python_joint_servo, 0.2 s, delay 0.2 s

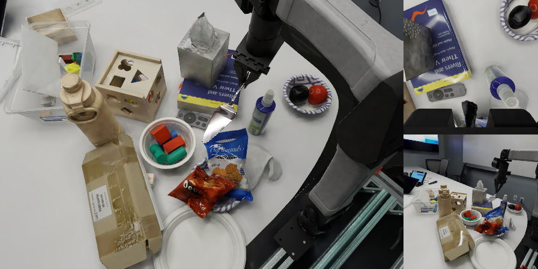R joints -12 102 102 -82 7 60, 328 -50 216, 11 -14 -98, -95 -31 -6, 10. Camera 102 268 701, 34 -29 -89, -64 -77 0
arm.servo_j([-0.204, 1.775, 1.786, -1.440, 0.118, 1.053])
arm.gripper.move(0.010)

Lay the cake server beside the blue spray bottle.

arm.servo_j([-0.437, 1.741, 1.854, -1.467, -0.072, 0.426])
arm.gripper.move(0.000)
